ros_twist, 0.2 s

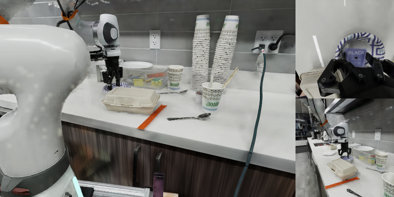R 583 23 41, -1 0 -100, 95 -32 -1, 67. Camera -250 -262 332, 92 12 -38, 12 -99 0

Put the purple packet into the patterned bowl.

twist: {linear: {x: -0.001, y: 0.000, z: -0.003}, angular: {x: 0.00, y: 0.00, z: 0.00}}
gripper: {position: 0.027}
